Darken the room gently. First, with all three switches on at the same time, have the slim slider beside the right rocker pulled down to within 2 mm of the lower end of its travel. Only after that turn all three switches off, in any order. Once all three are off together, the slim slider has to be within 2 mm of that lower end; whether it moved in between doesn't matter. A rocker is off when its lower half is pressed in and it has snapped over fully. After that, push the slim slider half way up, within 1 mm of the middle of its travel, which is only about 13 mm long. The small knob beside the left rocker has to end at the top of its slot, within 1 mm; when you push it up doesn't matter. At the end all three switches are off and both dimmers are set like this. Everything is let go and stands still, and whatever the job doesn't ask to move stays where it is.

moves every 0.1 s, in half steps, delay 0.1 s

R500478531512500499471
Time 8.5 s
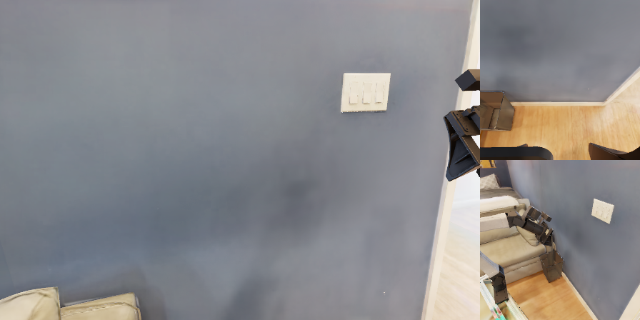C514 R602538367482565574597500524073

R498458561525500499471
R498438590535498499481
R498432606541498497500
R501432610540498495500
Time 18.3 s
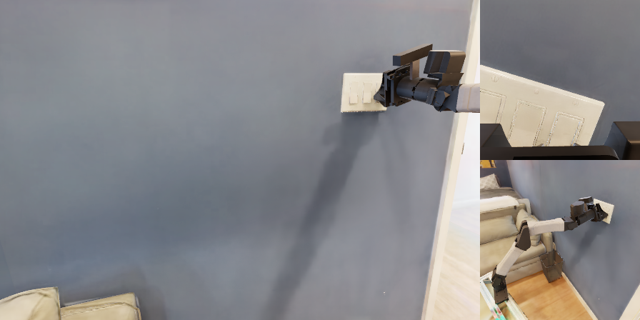C514 R606501457477482595594470517031

R501500496502502499492
R501500496502502499495
R501500496502502499492
R501500496502502499495
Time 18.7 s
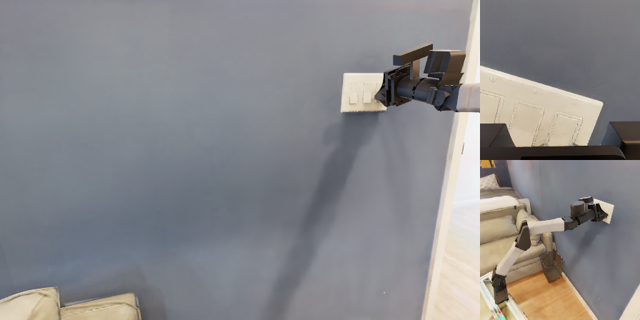C514 R606501457477482595594470517031

R501500496502502499495
R503502497499502511506
R504502499494502524500
R504504499493502535500
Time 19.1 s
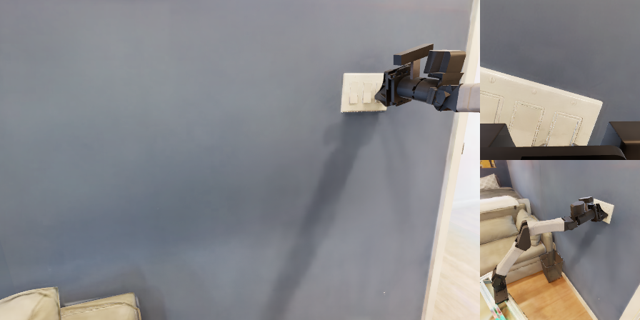C514 R606501457478482596595474517030

R502506499491500542500
R501504498490500546500
R499506498490500548500
R498506499489498549506
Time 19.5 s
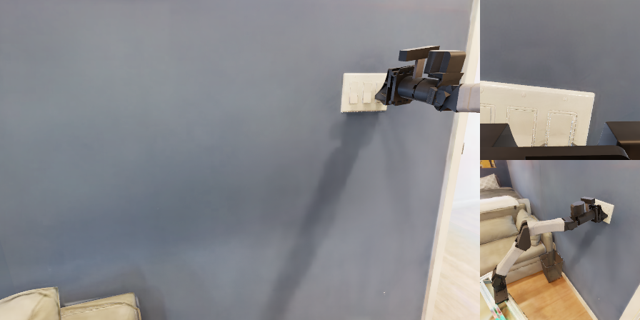C514 R607502457482482597598494517028

R498506499489498549500
R498506499489498551500
R499506498489498551500
R498506499490498540500
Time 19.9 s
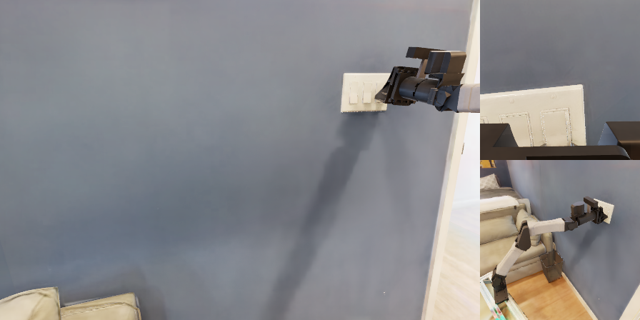C514 R607502457485483597597514517029

R499504498493498529500
R499504498494500522500
R499504498495500518500
R499504498495500518500
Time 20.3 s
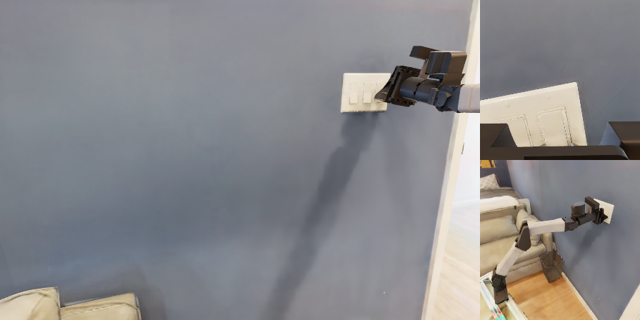C514 R607502457486483597596519518029

R499504498495500518500
R499504498496500516500
R499504498495500512500
R499504498496500509500
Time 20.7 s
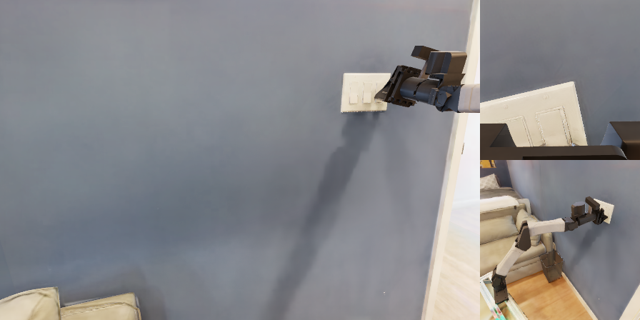C514 R607502457487483598595524517030

R499504498497500505500
R499504498
hold
hold
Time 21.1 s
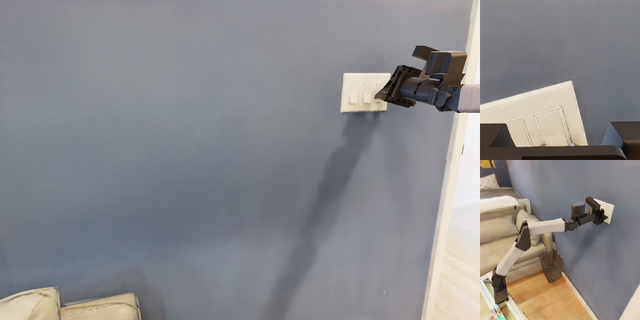C514 R607503457487483598595527517030

R501488489498500501514
R504472478498500501510
R500472463499500496507
R491464446505498488495
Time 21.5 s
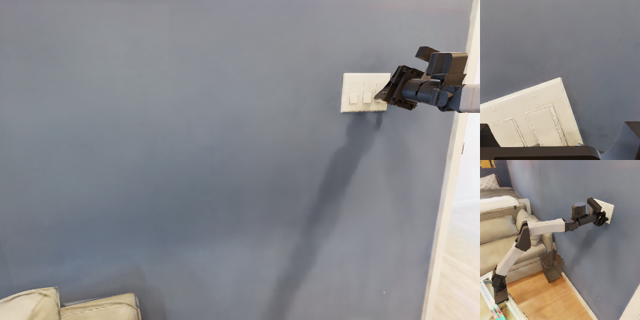C514 R608506457489488599593534515040

R471448446509498487505
R446420453515496488506
R422402459520492490505
R414406459518490491500
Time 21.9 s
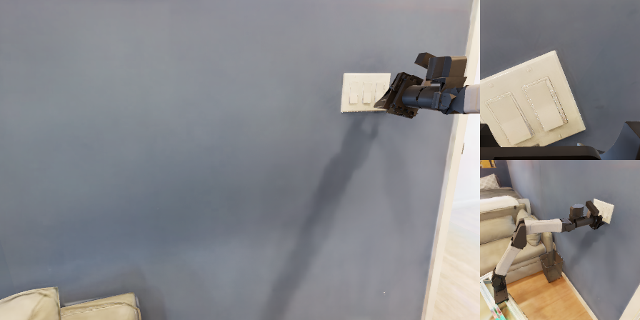C514 R603510453489494599592538513045

R436414464518492489500
R456416468518496489500
R472416473518498489500
R476412471520498488500
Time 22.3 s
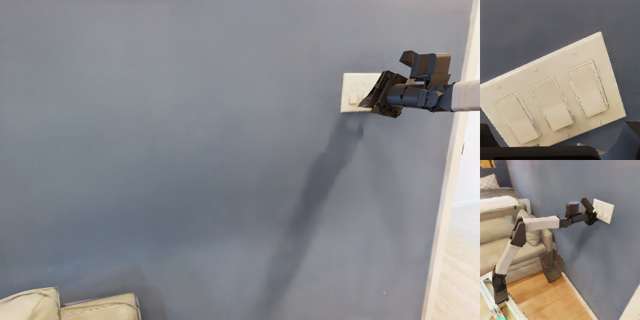C514 R593510451486497599590541514045

R474408472522498488500
R472402473523496487500
R474400472523496487500
R480400479525496485500
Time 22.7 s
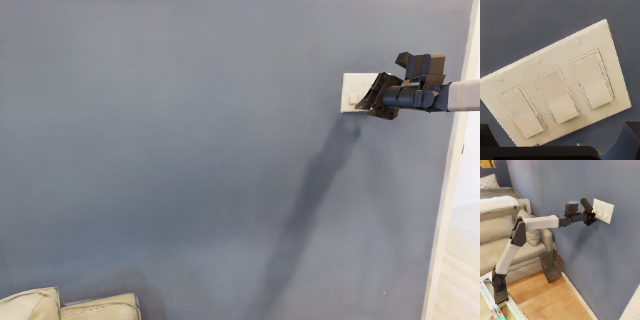C514 R589511450486499599589542514045

R485402483525496485500
R485406490525496485500
R485418492523496485500
R486434494520496484500
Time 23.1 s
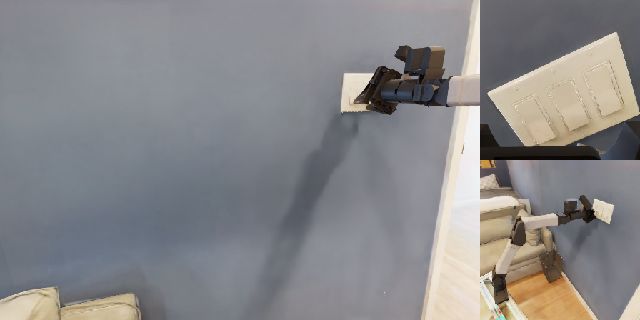C514 R588504449486495599589543515045

R486454495516496483500
R489464497514498482500
R491464496516498483500
R489460497516496483500
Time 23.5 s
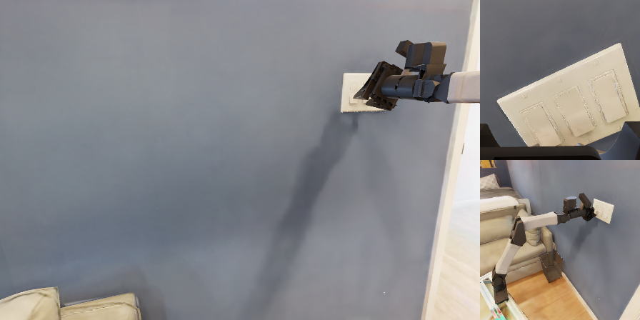C514 R588503449486494599589543515045

R491462496516496483500
R495464497515498486500
R499476498511500487500
R502488499508500490500
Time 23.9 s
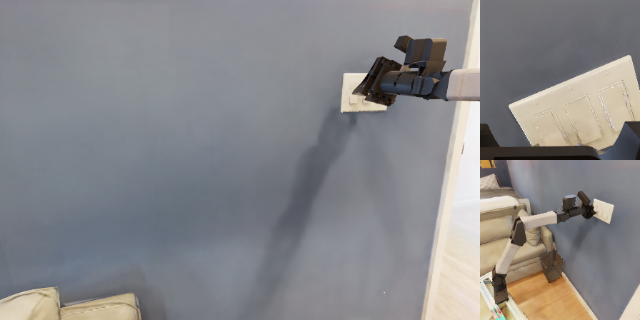C514 R587500449485490598591538518045

R502494499505500495500
R500496500
hold
hold
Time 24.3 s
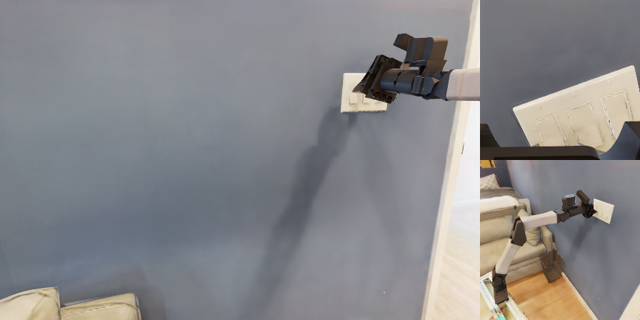C514 R587498449485488598592535518045

R499506498
R499506498
R499506498
R500506500
R499506498
hold
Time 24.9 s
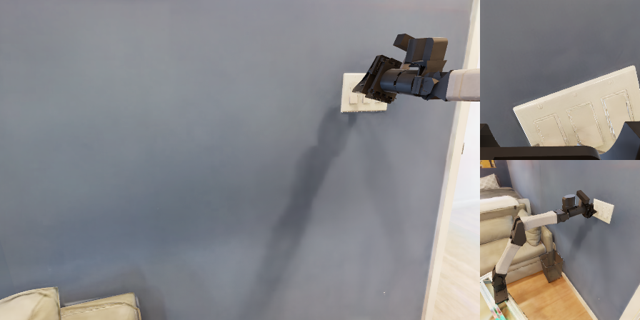C514 R587498449485488598592535519045

hold
hold
R501492498
R501492498
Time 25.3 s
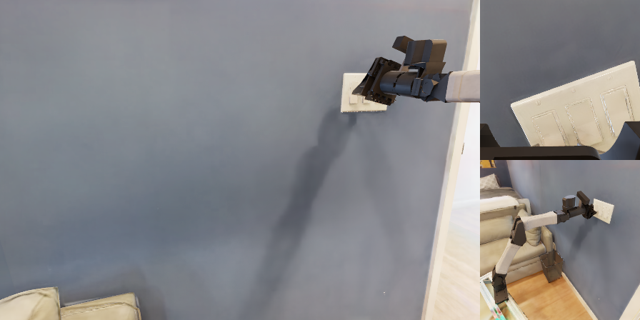C514 R587500449485489598592535518045

R494482508502500501500
R486472518506500500500
R486472516
R489496513
R495528512491500498500
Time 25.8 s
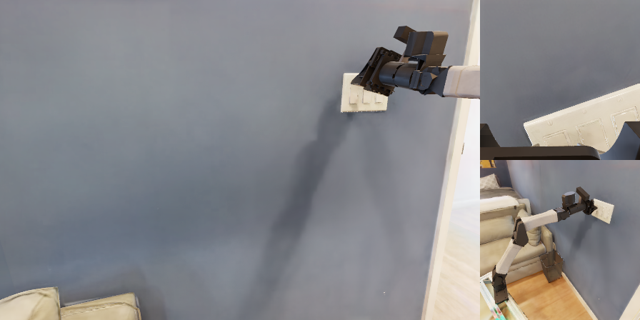C514 R585491449484482597591535522045

R498538515489502499500
R500536516491502498500
R500532515493502498500
R499530513493502498500
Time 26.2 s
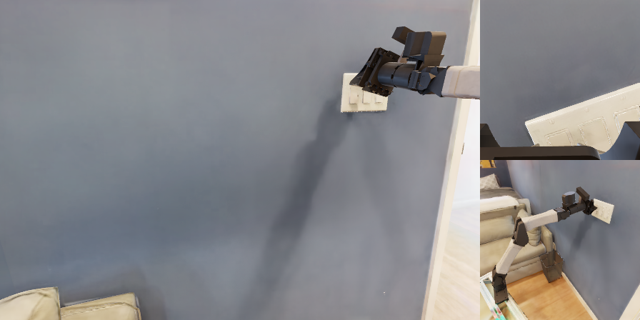C514 R585494451484484597591535521045

R501526510493502498500
R500516508
R500510506
R502506506500500500500
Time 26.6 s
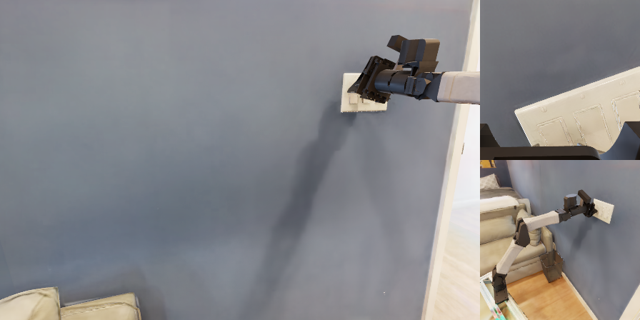C514 R584499452484488598592535520045

R502506506
R500510506
R502510506500500500500
R502510506
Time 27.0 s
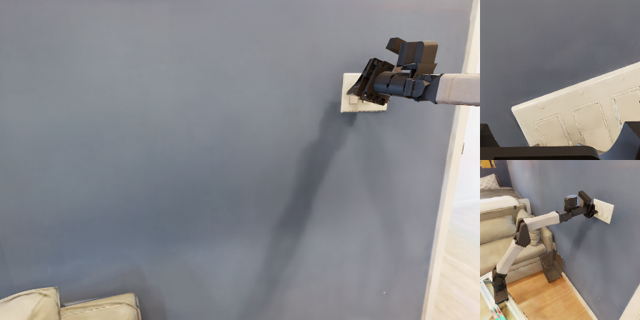C514 R584500453484489598592535519045

R502512508498502501500
R502512508
R502510506
R500508506
R500508506
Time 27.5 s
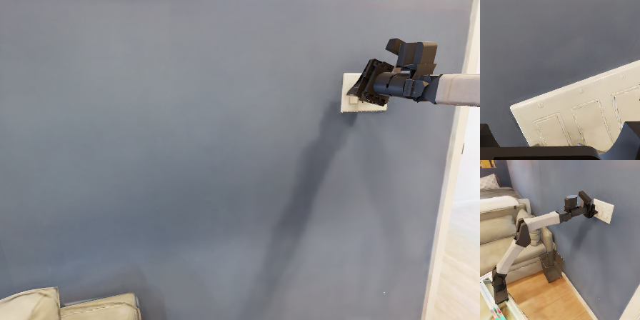C514 R584501453483489598592535519045

R500508506
R500508506
R500508506
R500508506
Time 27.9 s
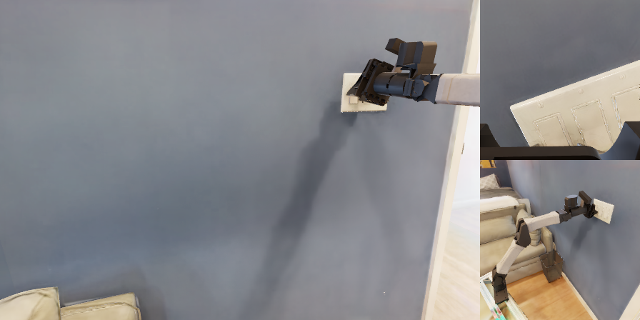C514 R584501453483490598592535519045

R502508506
R502508506
R502508506
R500508506
R500508506
R503504503502500499500
R505500503
R505500503502500499495
R505500503502500499495
R505500503502500499495
R507500504502502499492
R507500504502502499495
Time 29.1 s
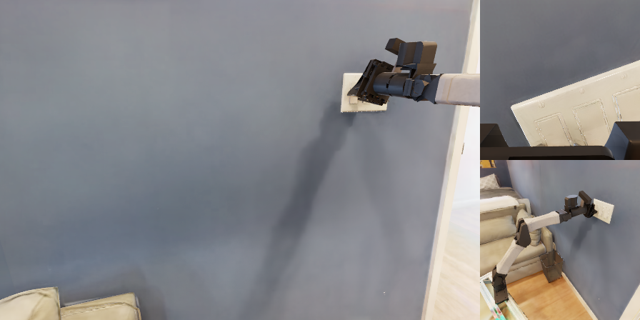C514 R584500453483490598592535520036

R507500502502502499492
R505500503502502499492
R503500503502502499495
R502500501502502499492
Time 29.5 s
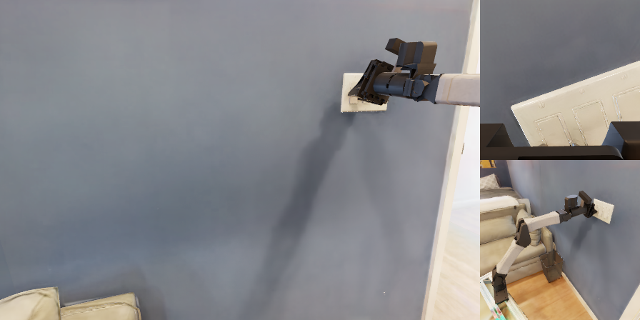C514 R584500453483489598592535520029

R505502496502502499492
R505500496502502499495
R505502496500502500495
R506498498504502484495
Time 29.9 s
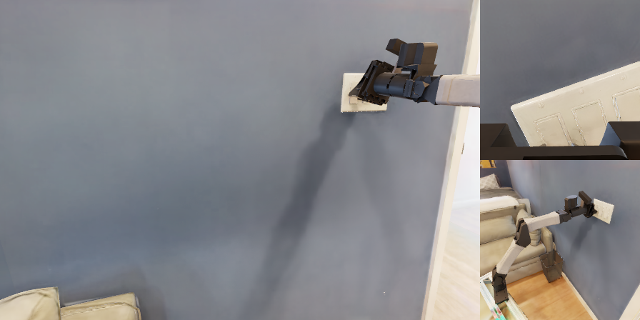C514 R584500453483489598592535520029

R506496498508502469506
R506492498510504454500
R506490498512504447500
R508488498513504442500
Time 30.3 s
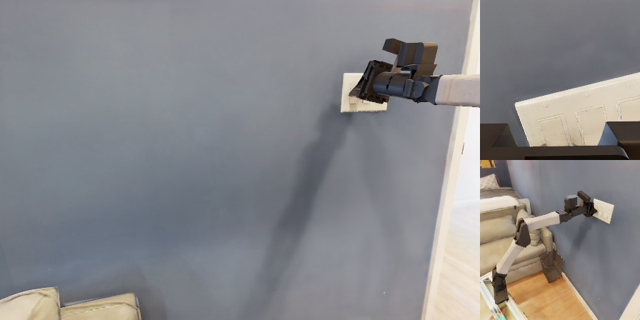C514 R584500453481487597596519521028

R506488498513504441500
R506488498512504439500
R504486499512504439506
R504486499514504438500
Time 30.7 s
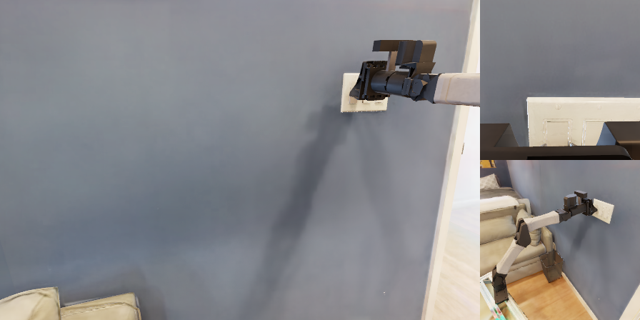C514 R584499453478487597597493521028

R503486497516502436500
R504488499513502451500
R504490499509502464506
R504492499506502476500
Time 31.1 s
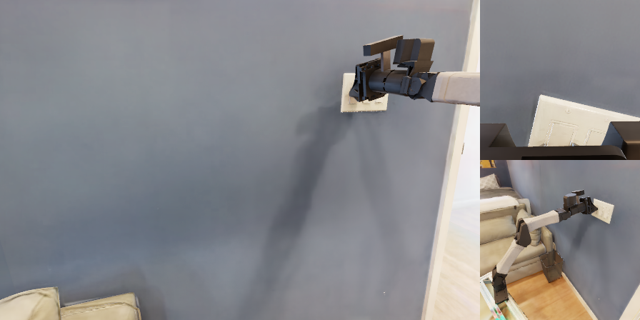C514 R584498453476487596595475520030

R504492499506502476500
R504492499506502478500
R504492499506502478500
R504492499505502480500
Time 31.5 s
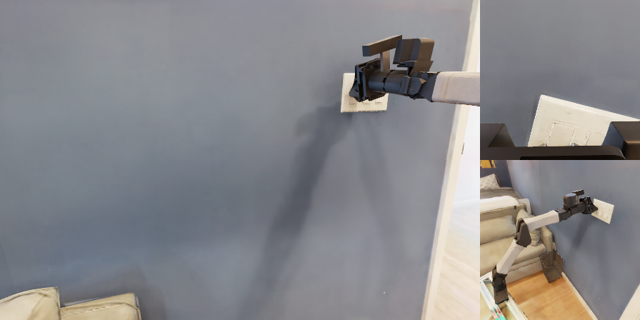C514 R584498453476487596594473520031

R504492499503502482506
R504494499505502486500
R504494499504500491500
R504494499
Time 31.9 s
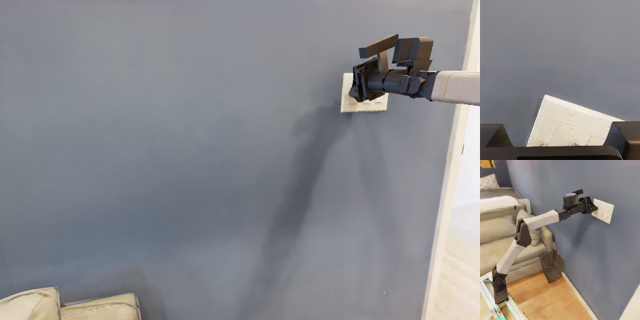C514 R584497453475488596591464519033

R504496499501500502506
R501496498
R501496498
R502496499500500508500
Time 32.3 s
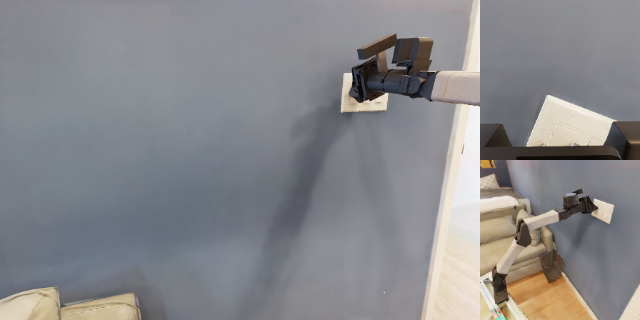C514 R584497453474488596590462519033

R502496499500500508500
R501496498500500508500
R501496498498500509500
R502496499498500509500
R504496499499500511500
R502496499499500511514
R499496498499500511508
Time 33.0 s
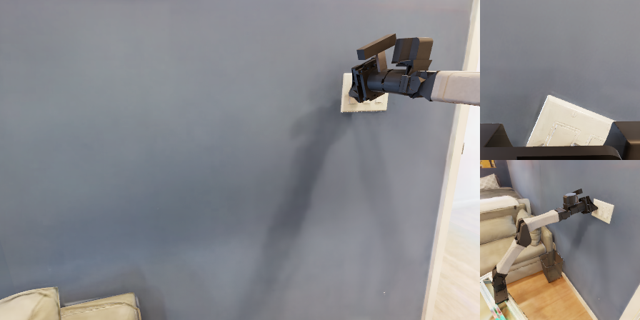C514 R584497453475488596590461519035

R498498499499500511505
R493502498499498511495
R498502499498498509500
R499500498498500507500
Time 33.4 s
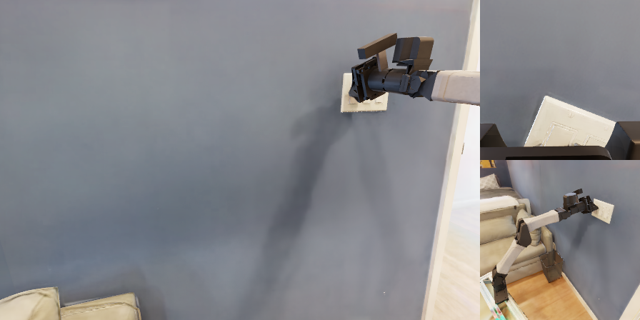C514 R585497453475488596591462518039

hold
hold
R501482487
R504462478
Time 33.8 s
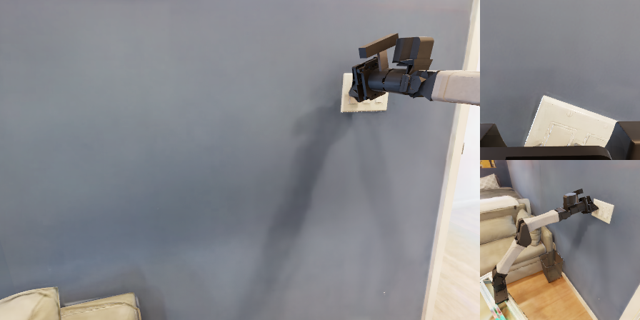C514 R585497453476488596592465518039

R508464462
R513464449
R518474453504496514506
R522466465512494530506
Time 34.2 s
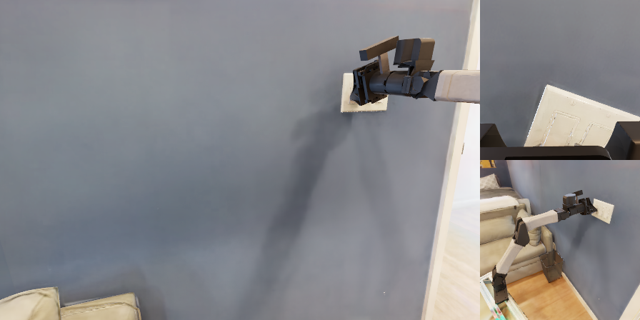C514 R585502450476494597592466521041

R519464480518494543500
R523470487517494545500
R520462488516494535500
R514452484517492533500
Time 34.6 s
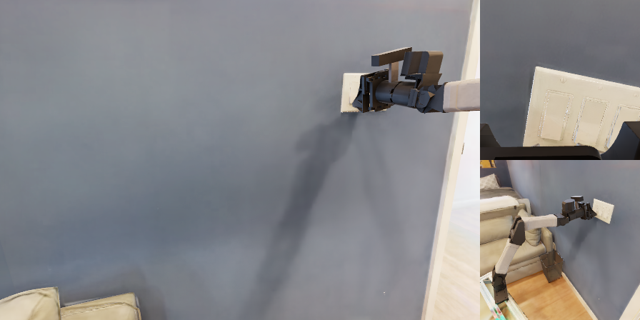C514 R589508450477488597597484521044

R507442481519492530500
R507444479518492528500
R509450481515494525500
R508446485513496517500
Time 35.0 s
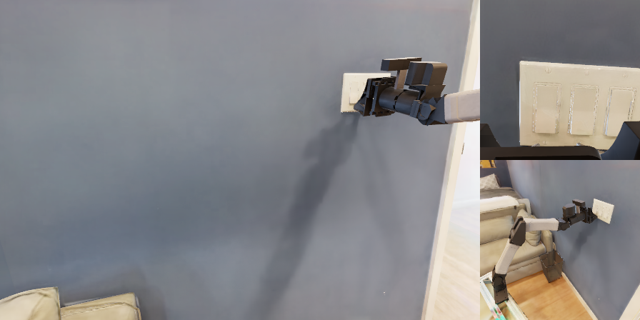C514 R589509450477482596597498523044

R506444492513498509500
R503444495512498505500
R503448495511498501500
R503452495510498499500
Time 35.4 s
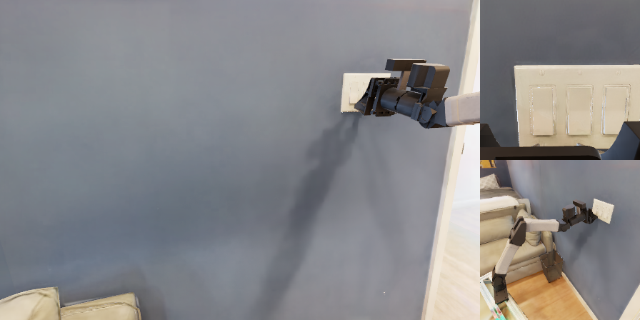C514 R590507450478479595597502523044

R503460495508498500500
R503468497506498498500
R503468497506500498500
R505468496506500498500
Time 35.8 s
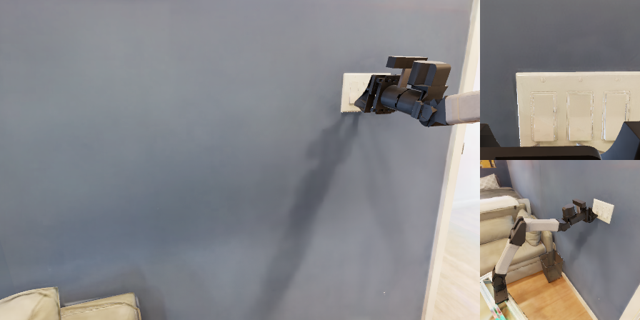C514 R589505450477477595597502524044

R505474496
R503488497
R501496498
hold
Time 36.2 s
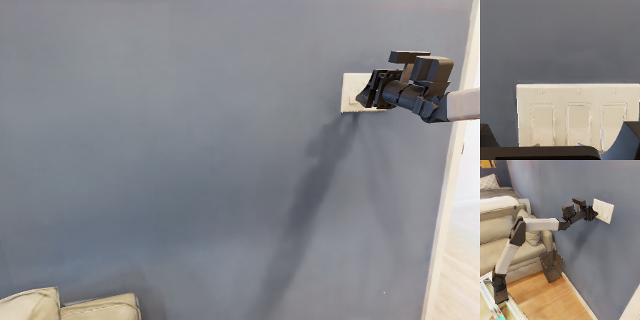C514 R590502450477475594597501524044

hold
R502494506
R503486512
R501488512
R502508514
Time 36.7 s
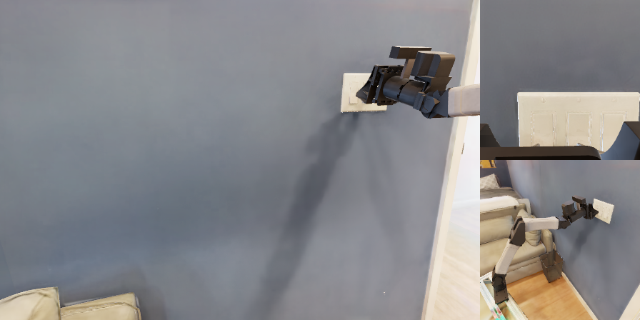C514 R590495450477472593597501524044

R500540516491500498500
R498554517489500497500
R500556521489500499500
R498554523491500498500
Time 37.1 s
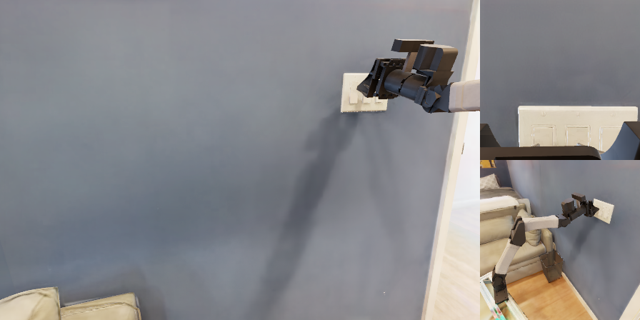C514 R590495450477472593597500524044

R499554525491500498500
R498544523
R498526515
R497516513
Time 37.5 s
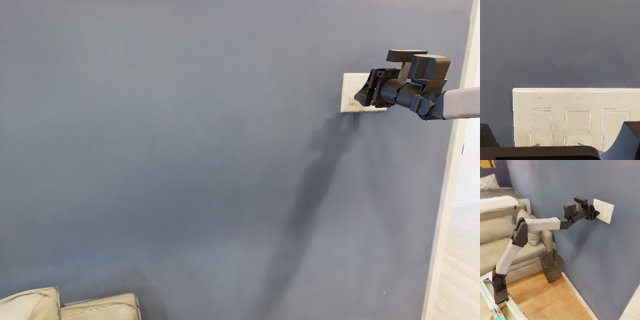C514 R590502453477475594597501524044

R498518515
R498518515
R499518513
R499518511
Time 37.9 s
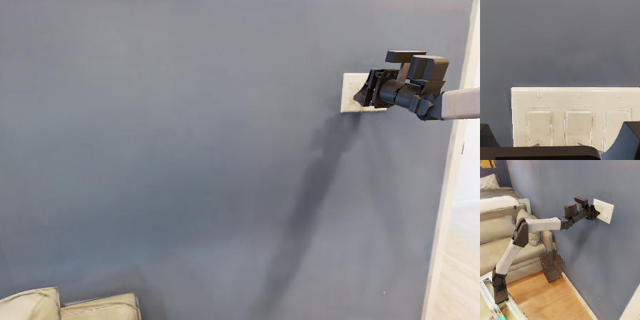C514 R590502453477475594597501524044

R499518511
R499518511
R499518511
R499518511
R499518511
R499518511
R499518511
R499518511
R499518511
R499518511
R499518511
R501494496
R505472482
R512474468
R519476455
R536478463502502501500
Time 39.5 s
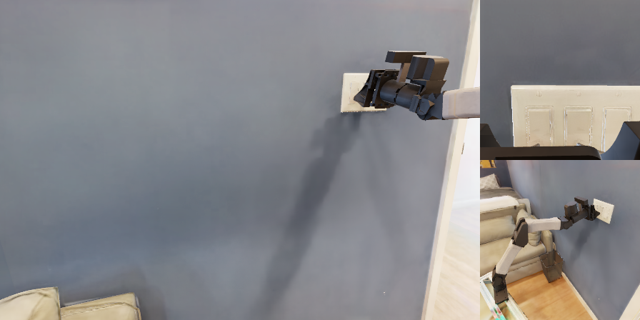C514 R590503452476478595597501524044

R544476478506504500500
R545478492509504502500
R538488496507504502500
R528490495507502502500
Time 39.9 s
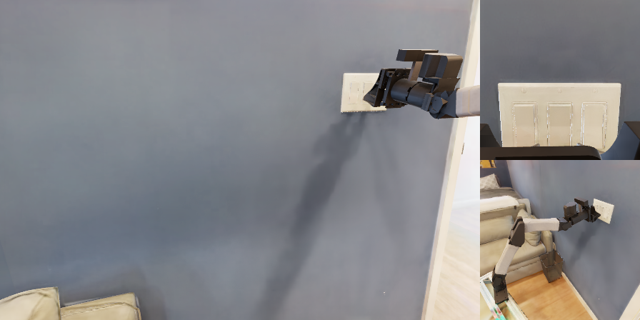C514 R598503451479478595598500521044

R517488495507500502500
R513488494507500502500
R509488495505500503500
R506492500
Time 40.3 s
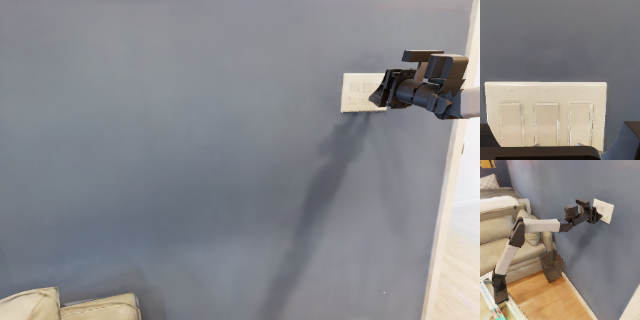C514 R601503451480478595598500521044

R504494505
R501494510
R501494510
R501500510
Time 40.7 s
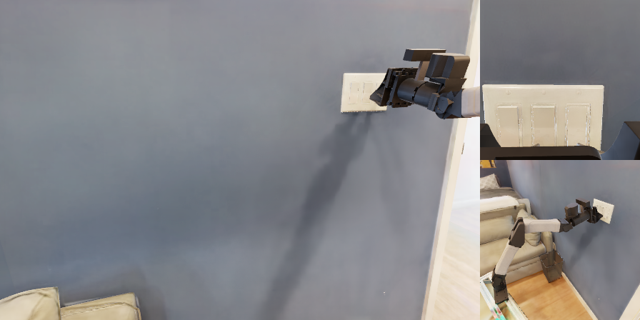C514 R601501451480476595598500521044

R500510508
R500512508
R500512506
R500510506
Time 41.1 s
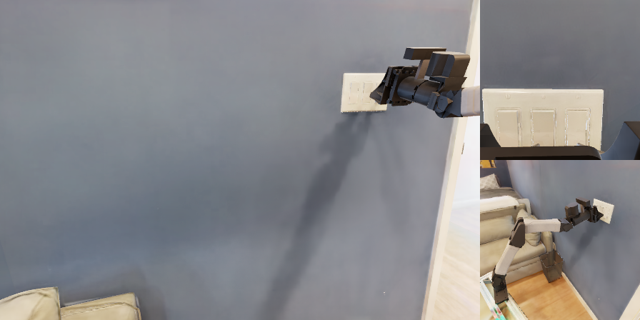C514 R601501452480476595598500521044

R500508506
R501504504
hold
R499492498
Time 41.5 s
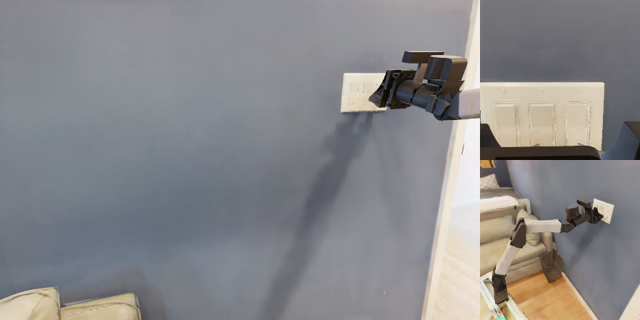C514 R601503453480477595598501521044

R499490498
R499492498
R499494498
R499496498
